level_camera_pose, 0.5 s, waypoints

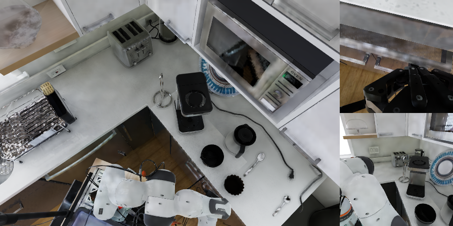R 304 1429 34, 38 78 49, 80 -1 -61, 0. Camera 1513, 0 91 41, 100 0 0
R576857258538578549580499439000

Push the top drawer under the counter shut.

R566849251538578549582496443000
